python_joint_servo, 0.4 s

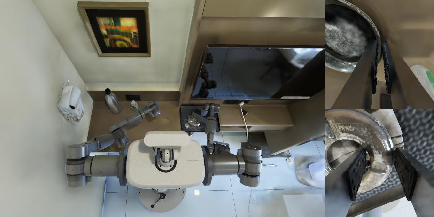R joints 124 -92 -78 -63 -9 95 20, 474 -340 -28, 0 -1 -100, -50 -87 1, 32. L joints -118 -105 150 -60 3 87 91, 570 130 34, 30 17 -94, -49 87 0, 6. Camera -139 33 1461, 45 -3 -89, -2 -100 2
right.servo_j([2.157, -1.611, -1.361, -1.093, -0.156, 1.661, 0.357])
right.gripper.move(0.032)
left.servo_j([-2.062, -1.833, 2.616, -1.052, 0.052, 1.518, 1.580])
left.gripper.move(0.006)

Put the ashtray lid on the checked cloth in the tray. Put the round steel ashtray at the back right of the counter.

right.servo_j([2.156, -1.610, -1.361, -1.076, -0.155, 1.645, 0.359])
right.gripper.move(0.052)
left.servo_j([-2.059, -1.836, 2.617, -1.034, 0.055, 1.501, 1.575])
left.gripper.move(0.030)
